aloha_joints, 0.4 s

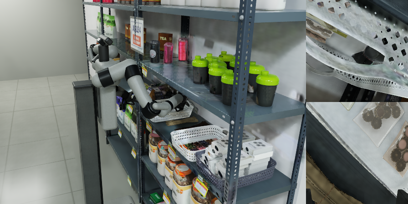R joints -20 36 -26 -109 -29 -20 -72, 473 -18 117, 9 58 -81, 62 61 50, 57. L joints -40 89 -119 -141 -118 49 -40, 237 172 116, 78 -3 -63, -30 86 -41, 89. Camera -354 -1634 815, 35 87 -34, 93 -37 0
[-0.702, 1.556, -2.069, -2.460, -2.063, 0.856, -0.704, 0.99, -0.342, 0.623, -0.452, -1.897, -0.511, -0.342, -1.261, 0.64]

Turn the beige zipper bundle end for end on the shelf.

[-0.702, 1.556, -2.069, -2.460, -2.063, 0.856, -0.704, 0.99, -0.326, 0.661, -0.420, -1.813, -0.700, -0.723, -1.081, 0.64]
